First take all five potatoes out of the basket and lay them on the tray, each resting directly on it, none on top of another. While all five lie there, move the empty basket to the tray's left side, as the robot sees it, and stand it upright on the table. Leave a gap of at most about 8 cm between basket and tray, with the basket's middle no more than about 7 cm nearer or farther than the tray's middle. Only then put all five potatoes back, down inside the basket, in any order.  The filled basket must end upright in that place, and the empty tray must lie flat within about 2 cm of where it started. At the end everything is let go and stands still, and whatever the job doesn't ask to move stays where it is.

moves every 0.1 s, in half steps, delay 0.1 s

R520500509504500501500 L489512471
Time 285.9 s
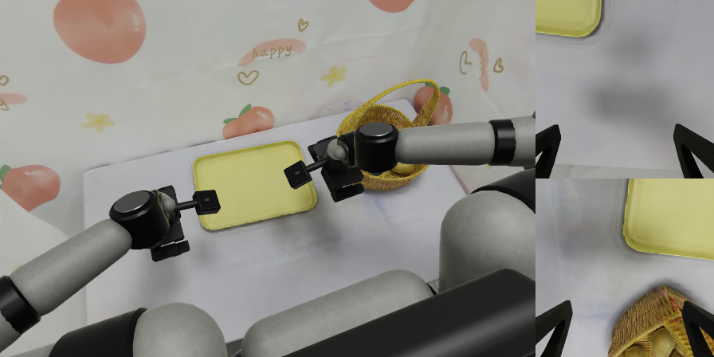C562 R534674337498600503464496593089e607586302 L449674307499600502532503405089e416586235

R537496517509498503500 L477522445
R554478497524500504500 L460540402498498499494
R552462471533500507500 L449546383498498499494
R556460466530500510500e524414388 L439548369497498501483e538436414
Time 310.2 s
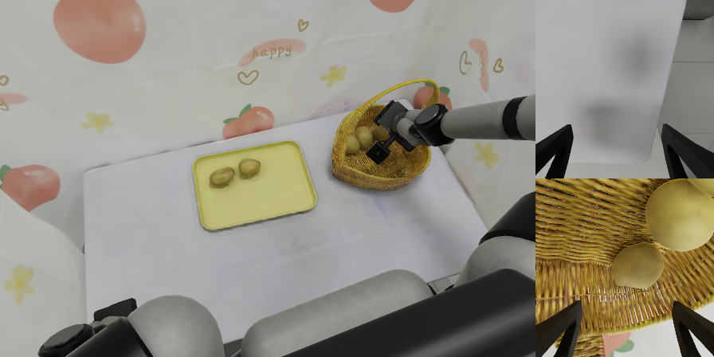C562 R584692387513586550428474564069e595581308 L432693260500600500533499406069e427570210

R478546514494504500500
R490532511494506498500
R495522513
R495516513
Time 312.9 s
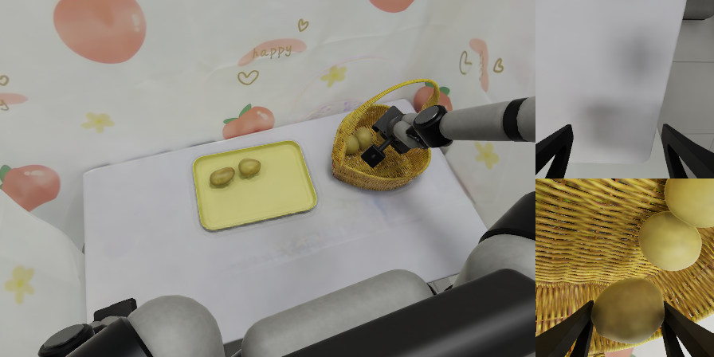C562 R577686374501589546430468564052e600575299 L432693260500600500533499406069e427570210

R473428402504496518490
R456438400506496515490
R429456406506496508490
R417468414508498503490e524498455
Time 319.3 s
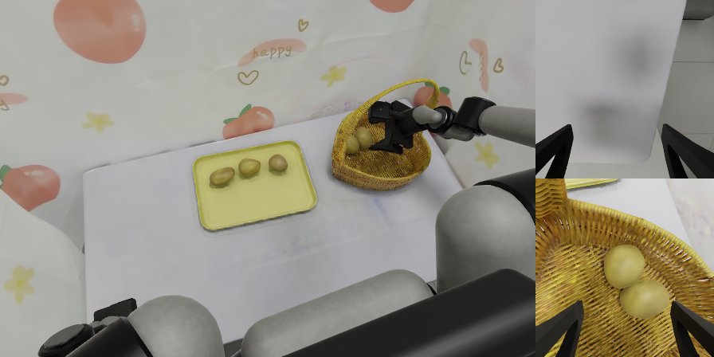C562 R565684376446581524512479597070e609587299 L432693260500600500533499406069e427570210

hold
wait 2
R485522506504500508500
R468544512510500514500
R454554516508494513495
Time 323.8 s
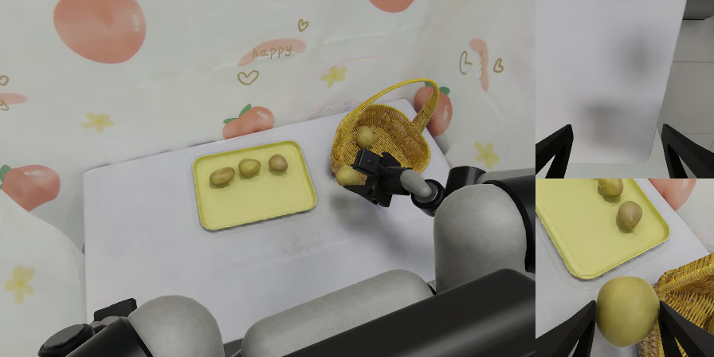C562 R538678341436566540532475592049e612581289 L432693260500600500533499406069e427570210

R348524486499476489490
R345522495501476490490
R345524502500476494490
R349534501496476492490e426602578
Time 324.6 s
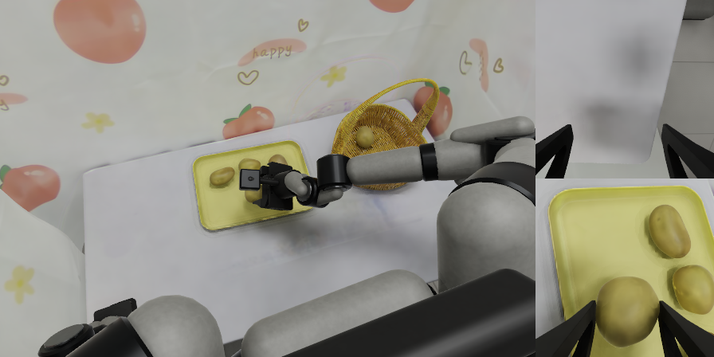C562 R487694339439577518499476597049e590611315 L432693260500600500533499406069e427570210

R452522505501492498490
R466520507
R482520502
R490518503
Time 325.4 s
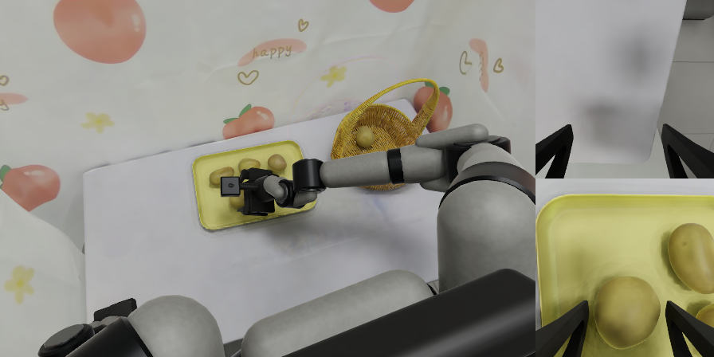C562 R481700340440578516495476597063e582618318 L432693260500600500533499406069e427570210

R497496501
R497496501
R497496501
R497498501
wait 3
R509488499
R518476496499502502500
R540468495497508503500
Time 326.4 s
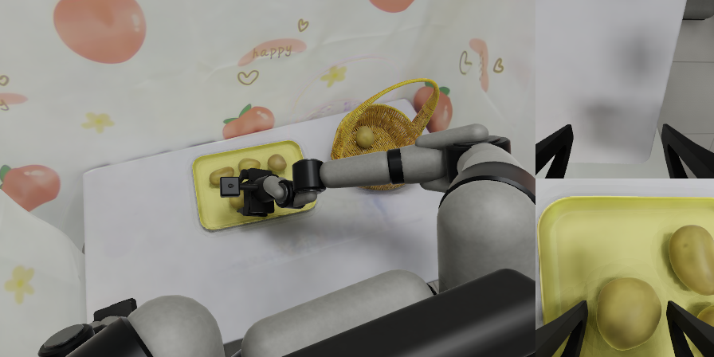C562 R482697339438577516496477597063e585616317 L432693260500600500533499406069e427570210

R561466500495514502500
R589464501492524504500
R606460499490530505500
R628460498485536506500
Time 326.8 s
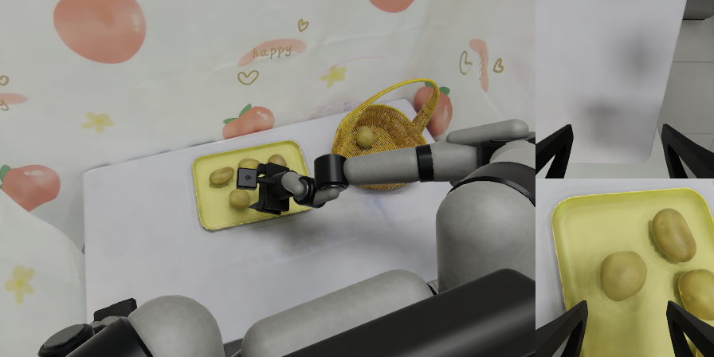C562 R494689339437575520510482598063e595607312 L432693260500600500533499406069e427570210

R642460500482542509500
R650460505480546508500e580406415
R654466507480548508500
R649472509478548507500
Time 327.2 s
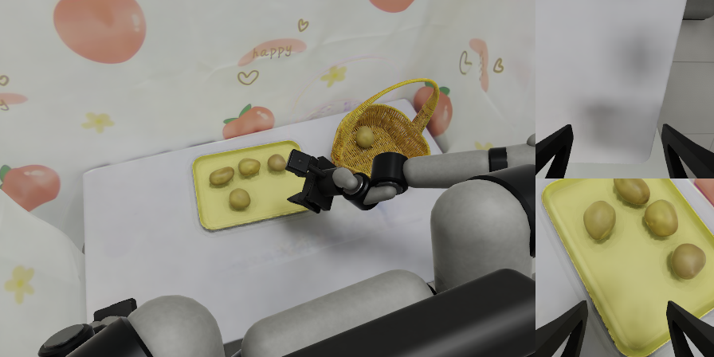C562 R524679340438573531543498590063e610589296 L432693260500600500533499406069e427570210

R648476513478548507500
R642482517478546507500
R639486527481546506500
R633500544482544504500
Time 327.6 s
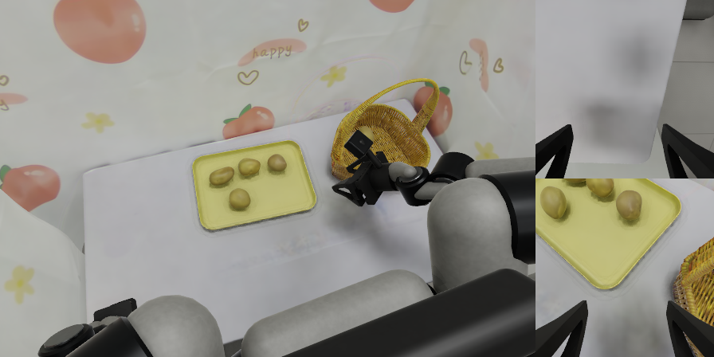C562 R546676343443573537565513575063e614577285 L432693260500600500533499406069e427570210

R630514553483542500500
R594520566487534495500
R567526570488528492500
R524532578490520486500
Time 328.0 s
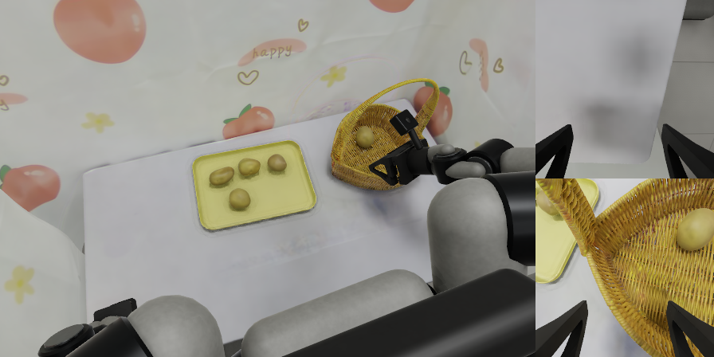C562 R568678357455578544582517554063e614576285 L432693260500600500533499406069e427570210

R494532585492516480500
R478522581495510479500
R482516572496506480500
R506508549496502486500
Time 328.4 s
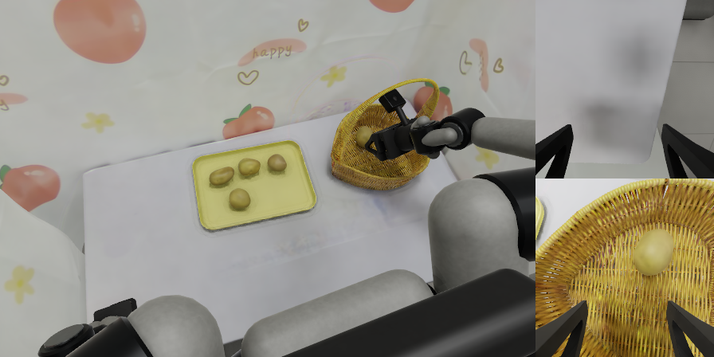C562 R567684374472585544589505546063e612585295 L432693260500600500533499406069e427570210

R522496533500500494500
R525496513
R518500504
R506498500
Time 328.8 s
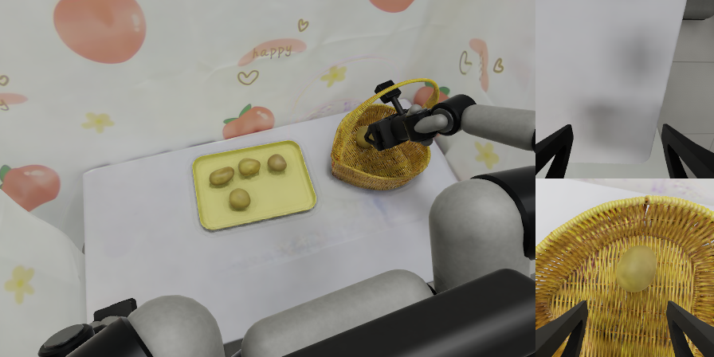C562 R569684377473586544589504546063e611588298 L432693260500600500533499406069e427570210

R506498500
R506498500
R506498500
R506498500
R506498500
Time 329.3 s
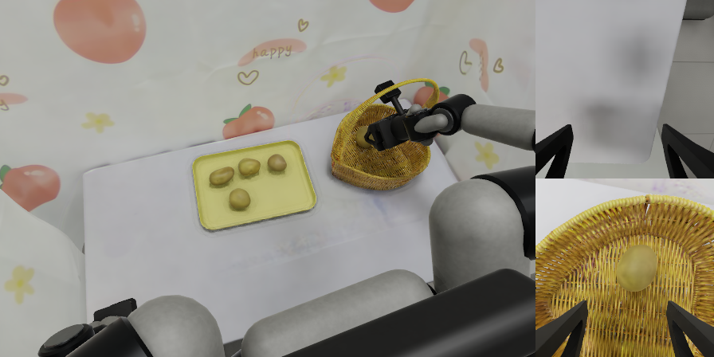C562 R569683377473586544589504546063e611587298 L432693260500600500533499406069e427570210

R506500500
hold
hold
hold
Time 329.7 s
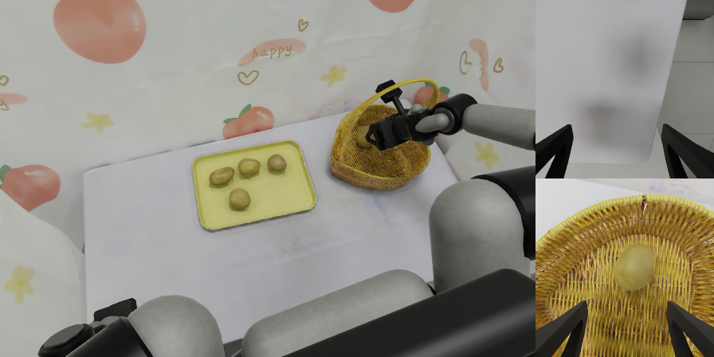C562 R569683377474586544589504546063e611589299 L432693260500600500533499406069e427570210

hold
R497518516501506503500
R491538533503510503500
R479546543502516507500
R460546543498520512500
R471544530494514513500
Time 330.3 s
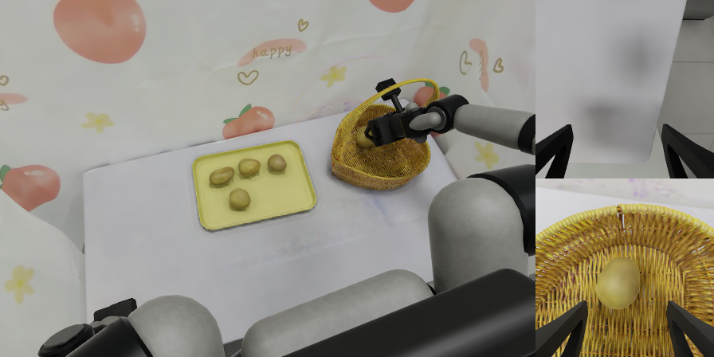C562 R570690386477585547593505536063e609594303 L432693260500600500533499406069e427570210

R481550506488506511500
R489548490489500507500
R489538490490498505500
R486526497494498504500
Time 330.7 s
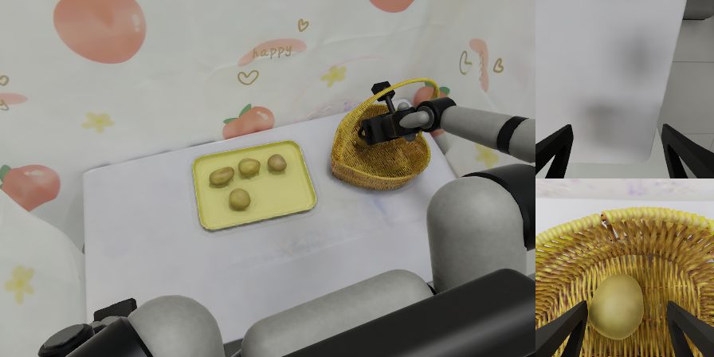C562 R568697387474586543594511533063e606601306 L432693260500600500533499406069e427570210

R489520502
R487522500
R487522500
R489514502497498501466e488504511
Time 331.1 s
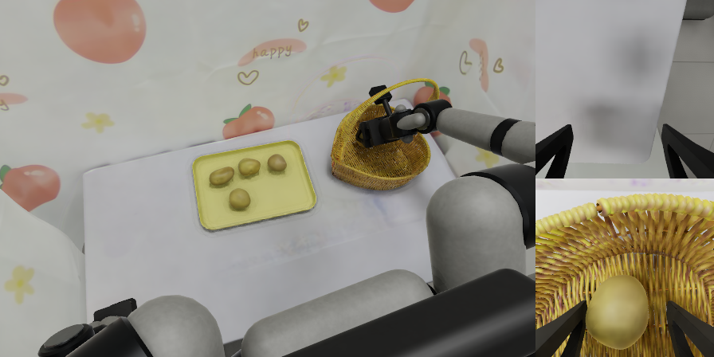C562 R568700388474587542594512533063e605603307 L432693260500600500533499406069e427570210

R487506500499498502466e489500507
R491500501499500502479
R490502499499500502483
R490502499499500502483
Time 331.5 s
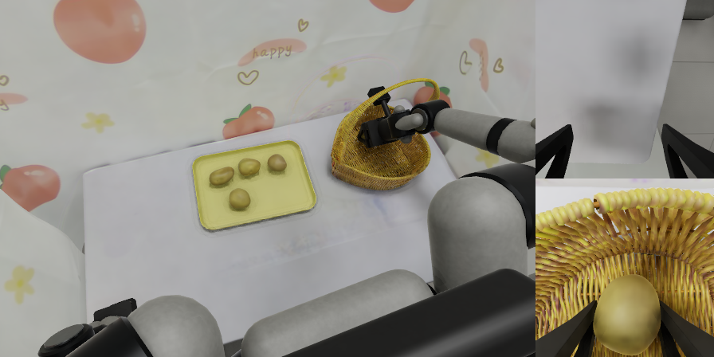C562 R568701388474587541593512534047e604604308 L432693260500600500533499406069e427570210

R490500499499500502483
R492502499
R494500498
hold
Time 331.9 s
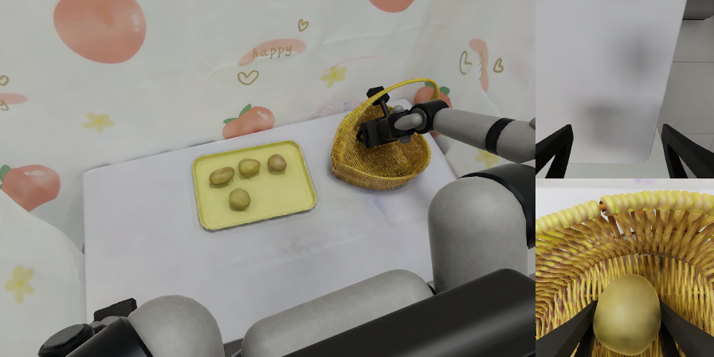C562 R567701388473587541593513534047e604604308 L432693260500600500533499406069e427570210

hold
hold
R504486495
R505474491502500501490
R509456480508496503490
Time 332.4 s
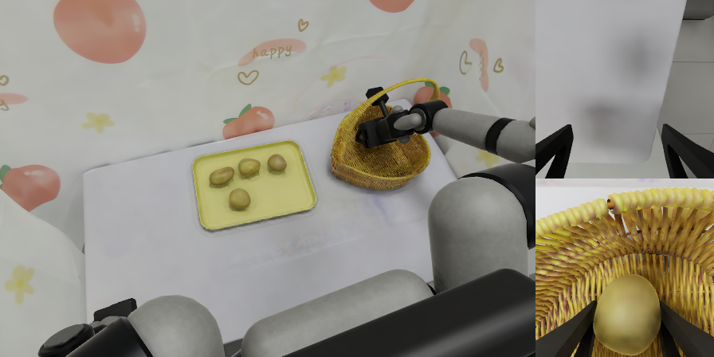C562 R566700386472587540593514534047e605601306 L432693260500600500533499406069e427570210

R520448473511496504490
R528438444516492510490
R526430424523486514490
R521430403523482512490
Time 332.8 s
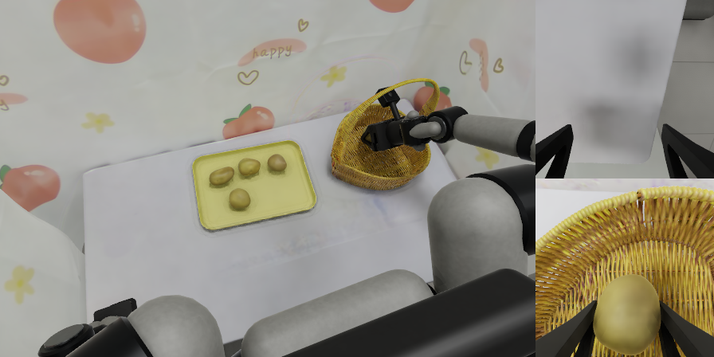C562 R568687373461578549588517544047e611588296 L432693260500600500533499406069e427570210

R512430398526480509490
R478436406521476505490
R457444417516476501490
R428460433511474498490
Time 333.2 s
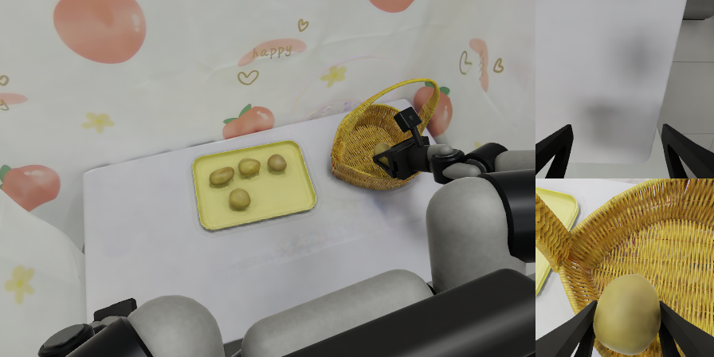C562 R565678355451571551580514558047e614577285 L432693260500600500533499406069e427570210

R406472440508472494490
R389498447501470490490
R376518455498468487490
R358532470494464487490
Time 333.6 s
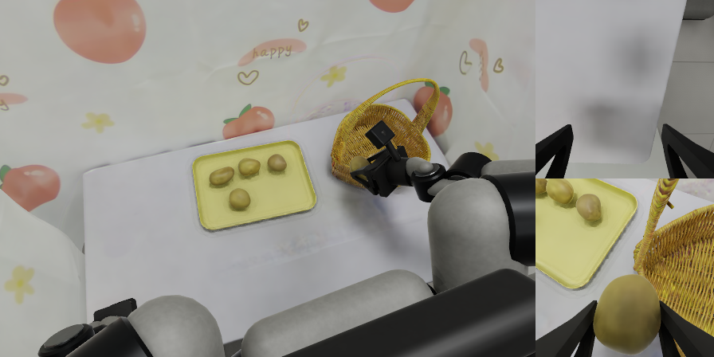C562 R545677344448574542568507572047e613579287 L432693260500600500533499406069e427570210

R353536483491462489490
R361546499489464488490
R370556508486466487490
R385554513487470489490e419580586
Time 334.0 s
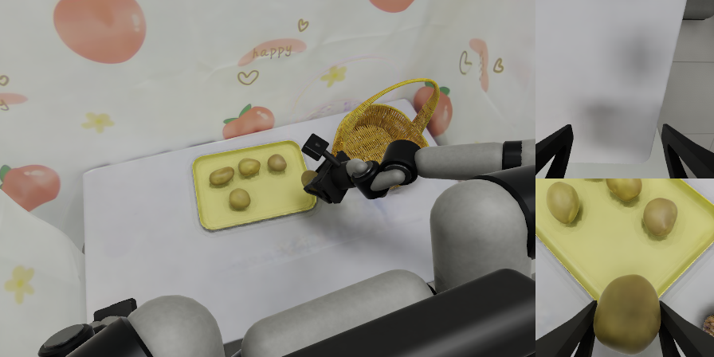C562 R519686344449583523549507587047e606595303 L432693260500600500533499406069e427570210

R396550508487474494490e419564569
R425542508492480493490
R442536510495484496490
R464532507496490499490
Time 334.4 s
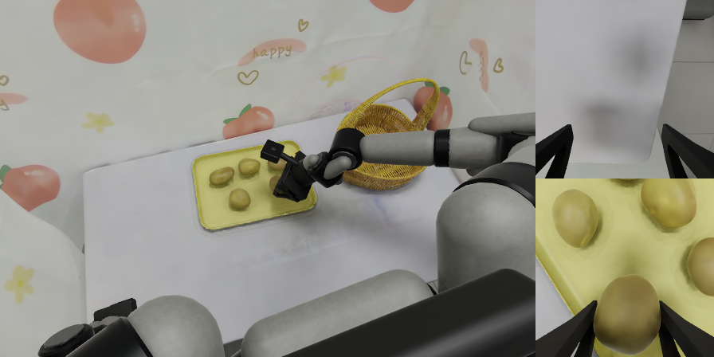C562 R504696345451586509537511592047e594607314 L432693260500600500533499406069e427570210

R477530505496494499490
R489526501
R493520502
R497512503500498500516
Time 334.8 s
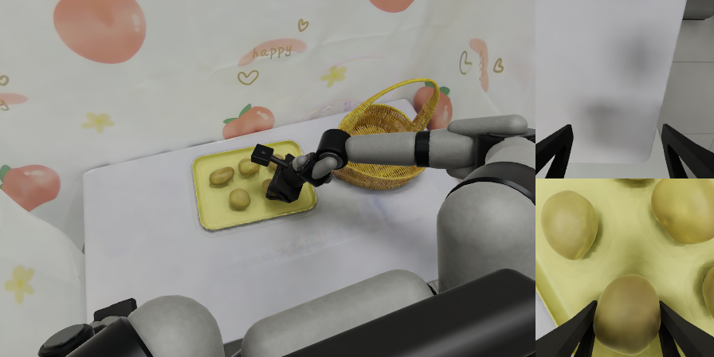C562 R501701346452587506535513593047e589611316 L432693260500600500533499406069e427570210

R497504503500498500516
R497500503502500501513
R497498503
R497498503
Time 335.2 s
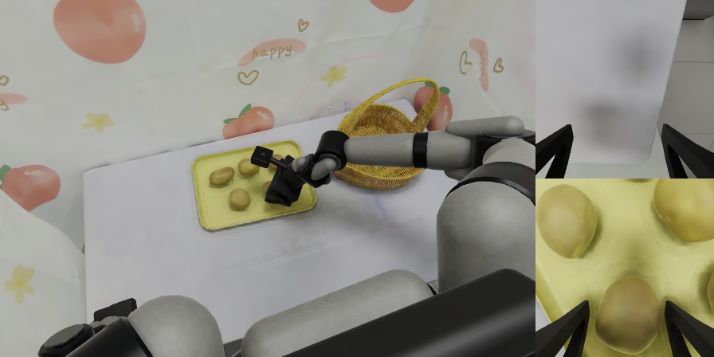C562 R501702346452587506534513593060e589612317 L432693260500600500533499406069e427570210

R499500504
hold
hold
hold
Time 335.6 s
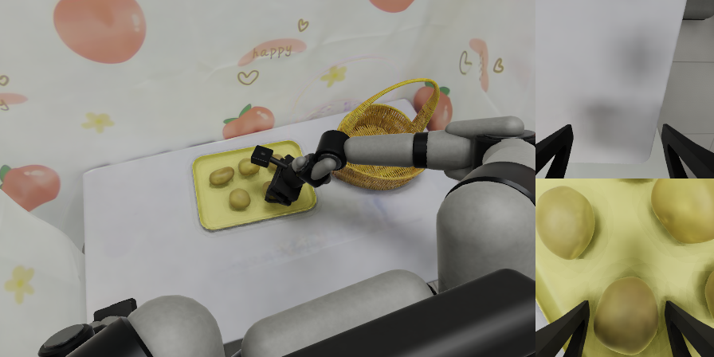C562 R501702346451587506534512593060e589612316 L432693260500600500533499406069e427570210

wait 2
R507486498
R516472497
R527454496505496498500
R542448500508496494500
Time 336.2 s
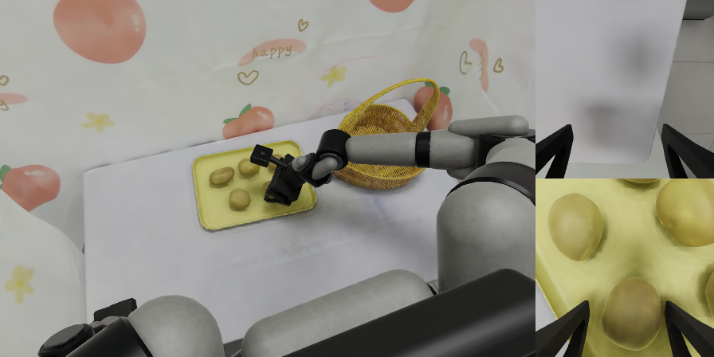C562 R502695346451587508532510594060e592606315 L432693260500600500533499406069e427570210

R555432494514494490500
R567422491520492486500
R582400495529488483500
R595386501537486479500
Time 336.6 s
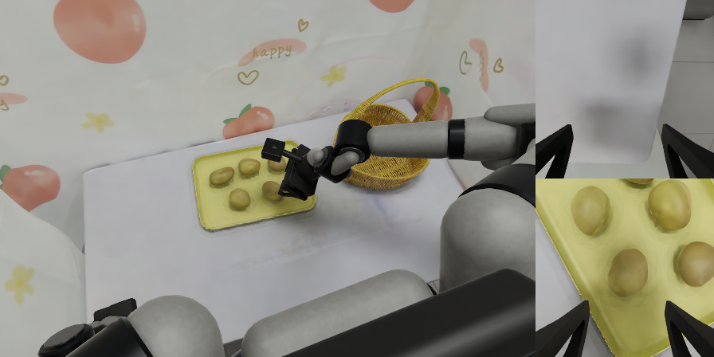C562 R515678343457589518524492597060e601590306 L432693260500600500533499406069e427570210

R605384509538486477496
R605386515539486478500
R610390519539486478491
R611392521538484477494
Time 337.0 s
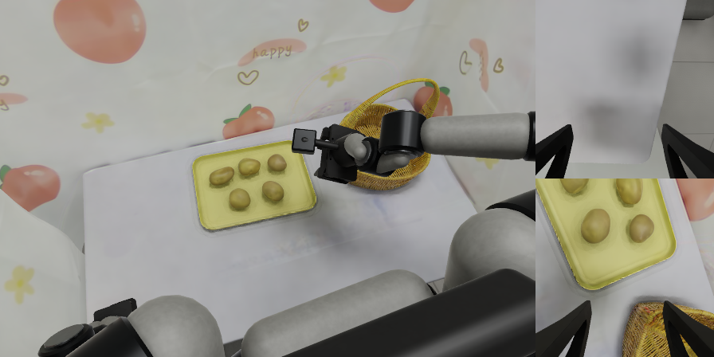C562 R532658345467587536510465593054e609574289 L432693260500600500533499406069e427570210

R615396535539484478495
R615402542541484478500
R618422556538484477500
R618438568536484476500
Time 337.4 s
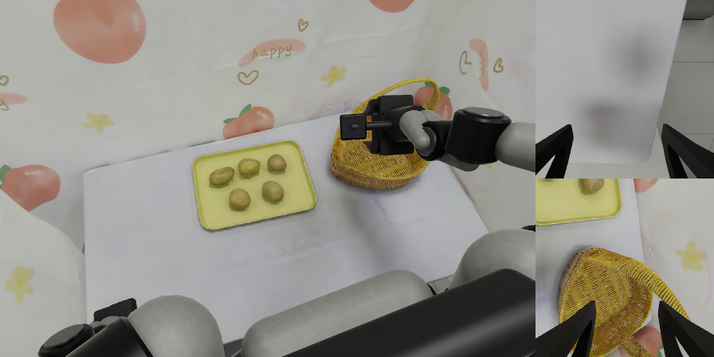C562 R552638354472578556489439579050e613564265 L432693260500600500533499406069e427570210

R616452569528490480500e502506452
R600456560522492486500e502508471
R562452542515492493500
R534456524508494496500
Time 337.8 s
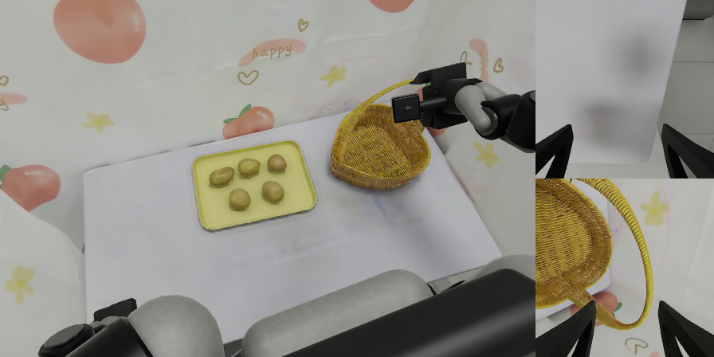C562 R572629367476570567477429566050e614564256 L432693260500600500533499406069e427570210

R522484503
R518494502
R510498497
R507498498
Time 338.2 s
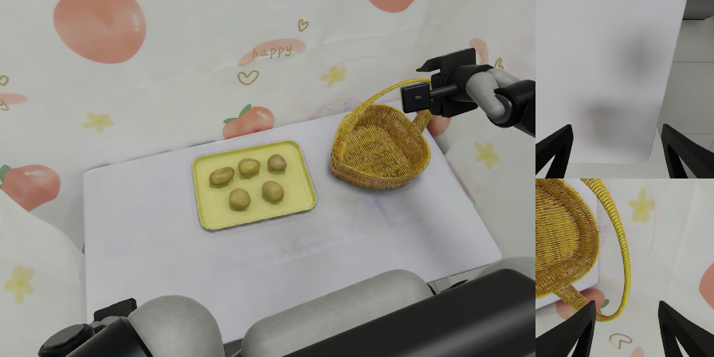C562 R573628367475570567476429566050e614564256 L432693260500600500533499406069e427570210

R507498498
R507500498
R505500498
hold
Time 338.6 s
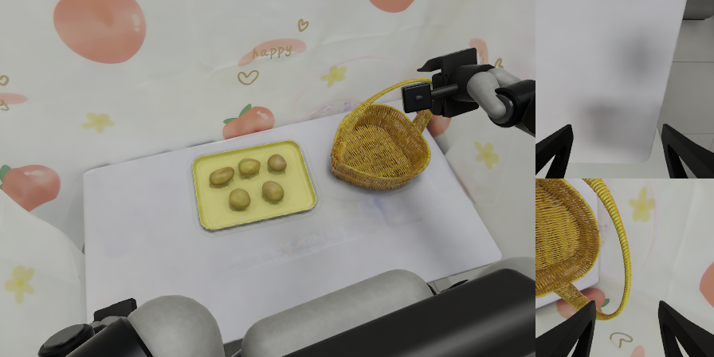C562 R574627367476571567476429566050e614564256 L432693260500600500533499406069e427570210

hold
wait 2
R498496495
R495490490
R492504506502500501492
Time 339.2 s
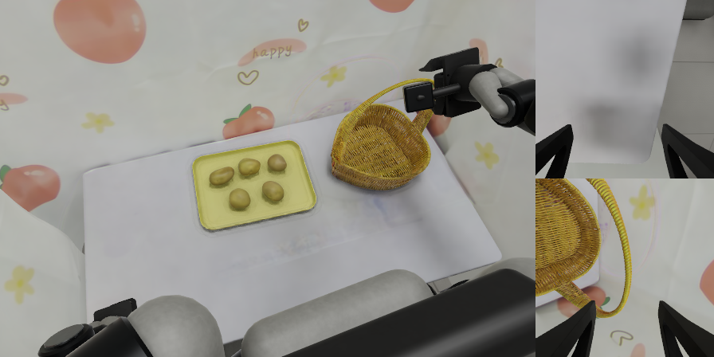C562 R575627367477571567476429567050e614564256 L432693260500600500533499406069e427570210

R483524524502498501492
R477544541500498500493
R481556549
R480548540
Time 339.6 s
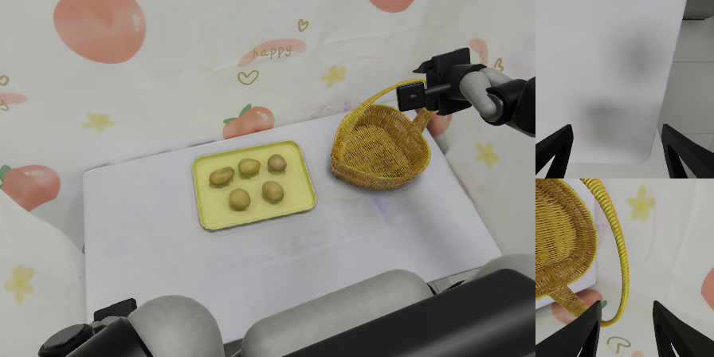C562 R572634374476571567475429566040e613564264 L432693260500600500533499406069e427570210

R481536531
R487520521
R490512511
R494504504499500502460
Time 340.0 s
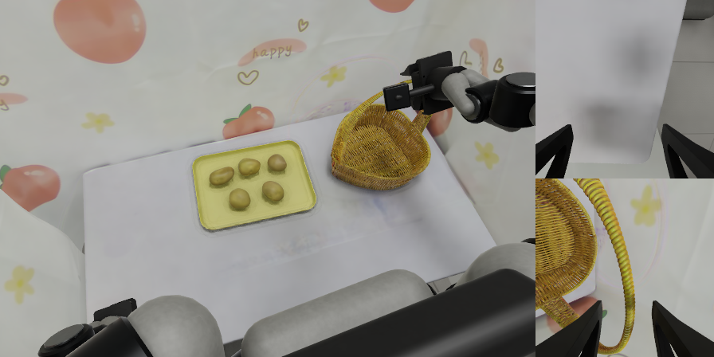C562 R570638377476571566475429566040e613565271 L432693260500600500533499406069e427570210

R496500505499500502460
R497500503500500500476
R495502502500500500491
R493502502499500502491
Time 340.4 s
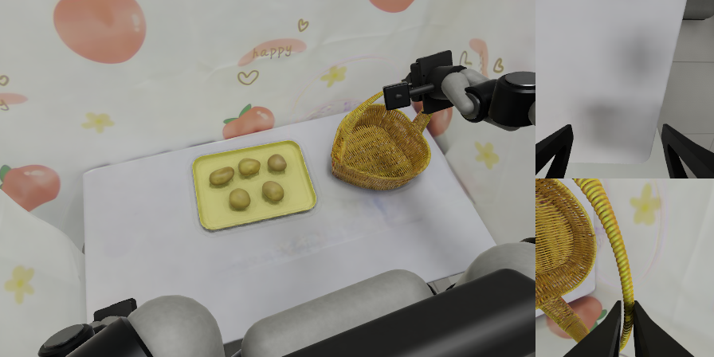C562 R571638377476571567475429566009e613565271 L432693260500600500533499406069e427570210

R491502501499500502491
R496502501
hold
hold
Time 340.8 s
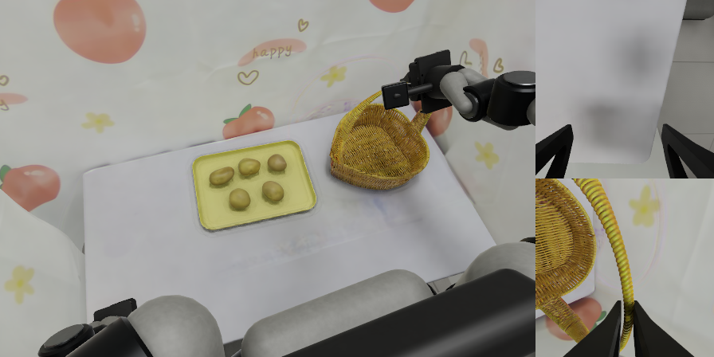C562 R570638377476571567476429566009e613565271 L432693260500600500533499406069e427570210

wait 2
R495486496
R493472496
R481456487500496500491
R466440482504494499491
R450422474506494500491
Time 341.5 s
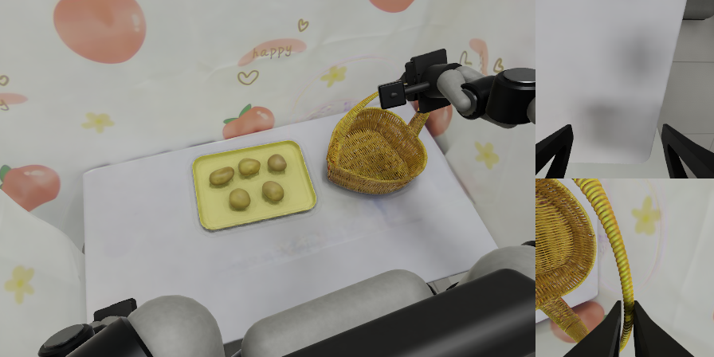C562 R565634374474573563474431568009e613564269 L432693260500600500533499406069e427570210

R435416467506494500491
R416418456506490500491
R409422452507490498491
R403430450506490500491
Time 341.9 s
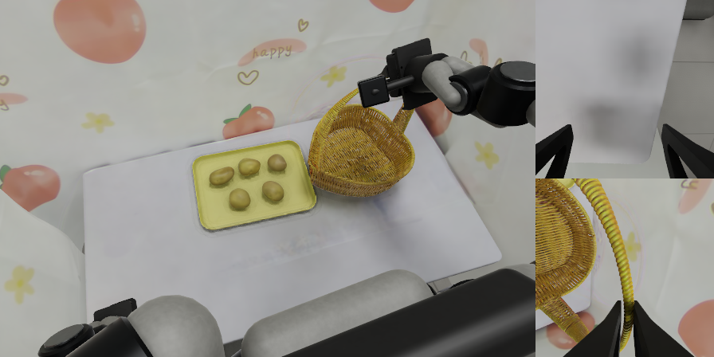C562 R549621365470572562470431566009e613563265 L432693260500600500533499406069e427570210

R397438450506488500491
R389450449504486499491
R383456447504486499491
R382464449506486500491
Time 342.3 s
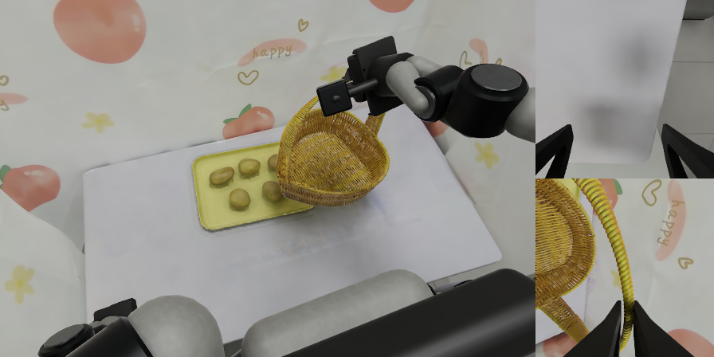C562 R528613354465572560466431564009e610560270 L432693260500600500533499406069e427570210

R380470450506486500491e451466561
R377476453506486500491e434458568
R375474457509484499491
R374476465509486499491
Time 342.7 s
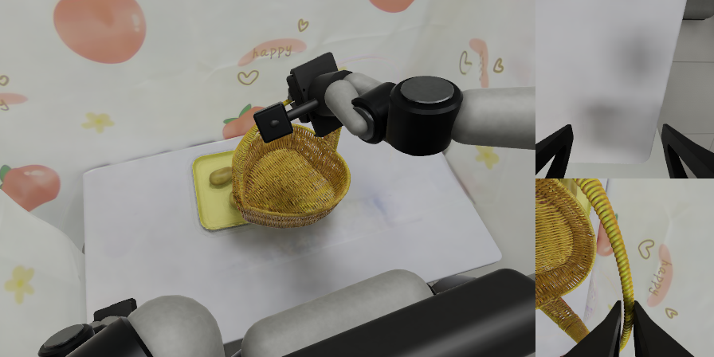C562 R500610342459572556459430559009e596555287 L432693260500600500533499406069e427570210

R374484465506486500491
R374496467504486501491
R373498471504486501491e386486562
R371496477504486501491e381490550
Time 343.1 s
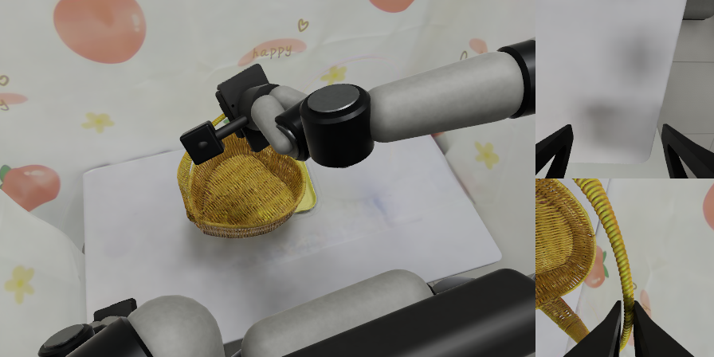C562 R478611336455572552455431557009e579553301 L432693260500600500533499406069e427570210

R368494478506486500491
R367500482506486502491
R368512484504486501491
R371522494504486501491
